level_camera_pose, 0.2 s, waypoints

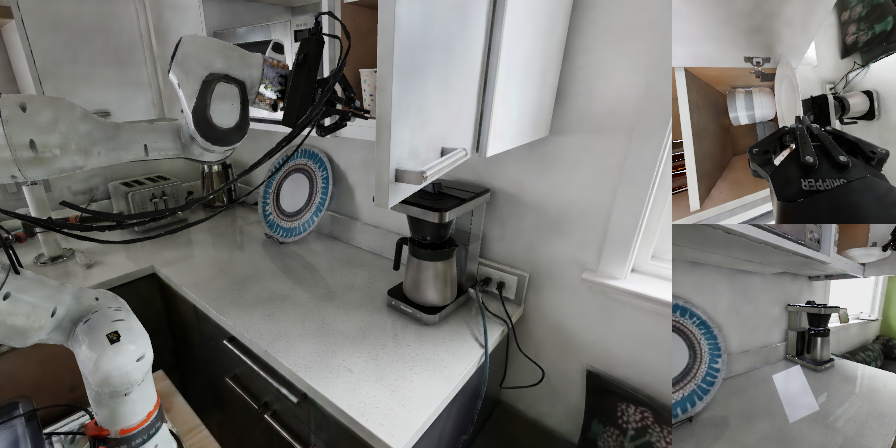R 51 67 768, 88 28 38, -27 96 -9, 2. Camera 643, -1 36 93, 100 2 0
R513517442588528538473596491002

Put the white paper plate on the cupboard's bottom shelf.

R518517447585528544473596491000
